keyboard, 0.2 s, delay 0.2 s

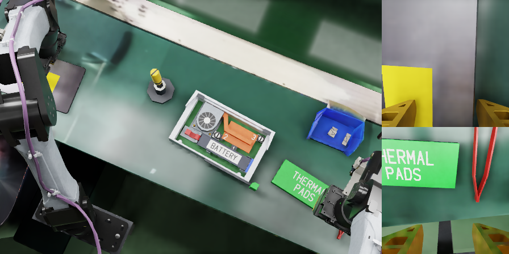R 293 961 49, 0 100 0, 87 0 -49, 40. L -354 1046 414, -30 95 -7, 33 17 93, 50. Camera 1064, 0 97 24, 100 0 0

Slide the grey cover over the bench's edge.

L> x1
